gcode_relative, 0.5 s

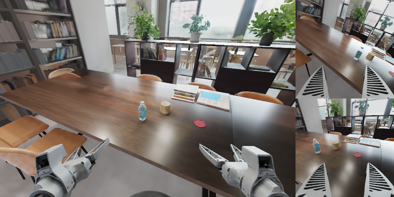R 211 -264 237, 93 -1 -38, -1 -100 0, 119. L 214 250 243, 93 -2 -37, 11 -94 33, 119. Base. Head 0 30. Camera -115 25 665, 86 0 -51, 0 -100 0

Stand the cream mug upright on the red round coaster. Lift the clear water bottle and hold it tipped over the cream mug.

M100 (base) 22.2 -12.3 2.5
